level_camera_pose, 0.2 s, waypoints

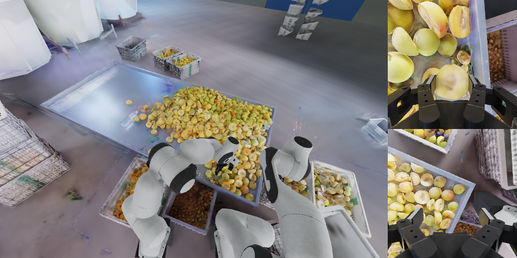R 455 828 363, -1 100 0, -5 0 -100, 85. L 203 1048 486, -14 98 -14, -58 -19 -79, 49. Camera 1545, 2 76 64, 100 -2 0
R614707341499600500495500400085 L551762371486598486442481421049

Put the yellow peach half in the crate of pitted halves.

L549761370487598485442481421049
